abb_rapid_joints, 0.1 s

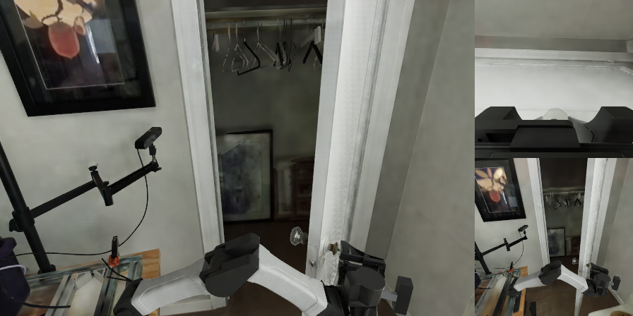R joints -19 154 116 37 -74 88, 592 -21 120, 58 82 0, 2 -2 -100, 51. Camera 194 -497 667, 20 90 -40, 97 -24 -5
MoveAbsJ [-19.3,153.6,116.0,36.6,-74.1,87.7], vmax, fine, tool0;
g_MoveTo 51.1;

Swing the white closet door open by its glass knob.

MoveAbsJ [-19.4,153.3,116.1,36.1,-73.3,90.0], vmax, fine, tool0;
g_MoveTo 17.2;
